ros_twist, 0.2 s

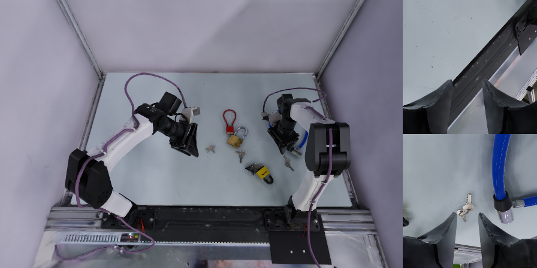R 285 -315 44, -5 -4 -100, 48 -88 1, 26. L 206 65 170, -3 -65 -76, -42 -68 60, 35. Camera -186 26 966, 51 1 -86, 1 -100 0

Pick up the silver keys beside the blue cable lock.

right_twist: {linear: {x: 0.002, y: 0.000, z: 0.002}, angular: {x: 0.00, y: 0.00, z: 0.00}}
right_gripper: {position: 0.026}
left_twist: {linear: {x: 0.000, y: 0.000, z: 0.000}, angular: {x: 0.00, y: 0.00, z: 0.00}}
left_gripper: {position: 0.036}
